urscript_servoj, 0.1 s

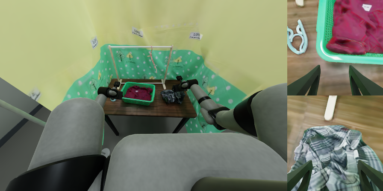R joints -22 21 -6 -76 17 49 -13, 669 -275 146, 63 12 -77, 18 -98 0, 71. L joints -2 34 0 -113 35 63 3, 569 269 160, 61 -9 -79, -16 -99 0, 44. Torso joints 708. Base. Camera 63 58 688, 69 -1 -72, -1 -100 0
servoj([-0.3866, 0.3602, -0.1101, -1.3234, 0.3025, 0.8518, -0.2262]) # right
rq_move(54) # right
servoj([-0.0338, 0.5873, -0.0076, -1.9675, 0.6136, 1.1045, 0.0452]) # left
rq_move(131) # left
set_torso([0.708])
set_base([0.000, 0.000, 0.0000])

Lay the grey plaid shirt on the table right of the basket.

servoj([-0.3858, 0.3602, -0.1101, -1.3245, 0.3025, 0.8518, -0.2262]) # right
rq_move(50) # right
rq_move(127) # left
set_base([0.000, 0.000, -0.0001])
